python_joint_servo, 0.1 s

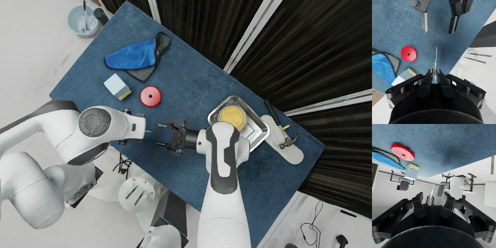R joints -12 19 25 -131 61 104 -21, 375 52 177, -45 83 -33, -84 -52 -16, 60. L joints -16 -32 0 -163 0 131 -3, 322 160 206, 0 0 -100, -85 -53 0, 9. Camera 422 -15 1035, 5 2 -100, 62 -78 2
right.servo_j([-0.207, 0.336, 0.428, -2.286, 1.064, 1.812, -0.369])
right.gripper.move(0.060)
left.servo_j([-0.273, -0.558, -0.008, -2.845, -0.004, 2.288, -0.044])
left.gripper.move(0.009)

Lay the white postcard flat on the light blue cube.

right.servo_j([-0.205, 0.333, 0.428, -2.285, 1.058, 1.817, -0.369])
left.servo_j([-0.281, -0.578, -0.009, -2.855, -0.006, 2.281, -0.056])
left.gripper.move(0.000)
